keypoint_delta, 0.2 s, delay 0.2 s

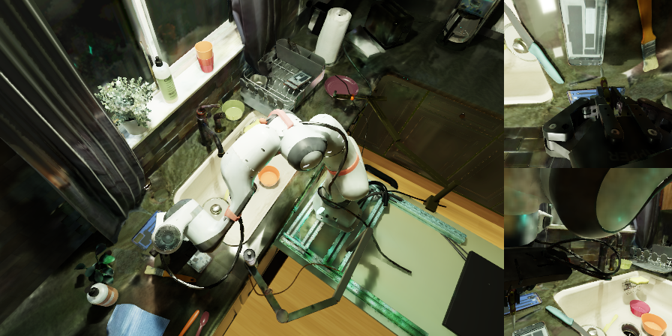R -328 1079 331, -29 92 26, -64 1 -77, 19. Camera 1182, 0 85 52, 100 0 0

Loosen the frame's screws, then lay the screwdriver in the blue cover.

R507501502481496489505496518
